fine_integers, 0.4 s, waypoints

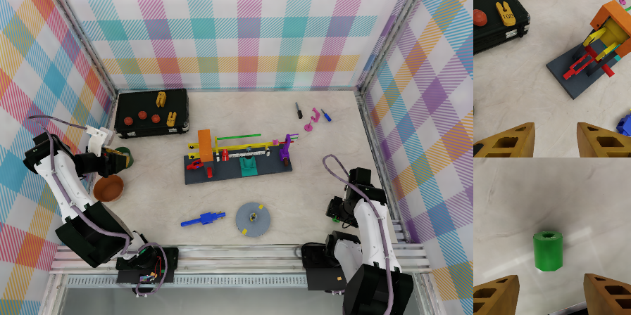R 123 -341 55, 11 -6 -99, -41 -91 1, 47. L 258 355 239, 54 -55 -64, -51 -82 26, 29. Camera -163 1 960, 50 1 -87, -1 -100 -1
12331,-34134,5497,30336,-6441,1823,4678,25845,35513,23878,24325,-5411,9851,2922

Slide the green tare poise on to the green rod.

13277,-34474,2051,30286,-6513,2097,4790,25863,35499,23885,24310,-5416,9862,2998
